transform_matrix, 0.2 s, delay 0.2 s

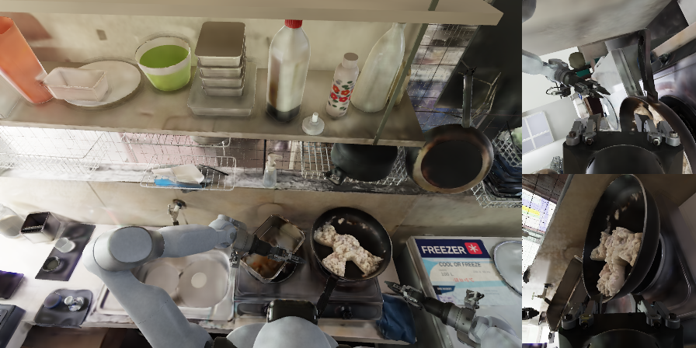R 292 -393 281, 60 65 -46, -4 -56 -83, 40. L 328 -73 353, -14 -93 -34, 34 28 -90, 50. Camera -84 54 1257, 67 2 -74, 5 -100 1
right matrix: 0.799 -0.035 0.600 0.292 -0.515 -0.555 0.653 -0.393 0.310 -0.831 -0.462 0.281; gripper: 0.040
left matrix: -0.931 0.339 -0.136 0.328 0.238 0.282 -0.929 -0.073 -0.277 -0.897 -0.344 0.353; gripper: 0.050

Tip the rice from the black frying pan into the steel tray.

right matrix: 0.826 0.057 0.561 0.313 -0.402 -0.638 0.657 -0.396 0.395 -0.768 -0.504 0.297
left matrix: -0.956 0.223 -0.190 0.278 0.237 0.208 -0.949 -0.078 -0.173 -0.952 -0.252 0.348; gripper: 0.052
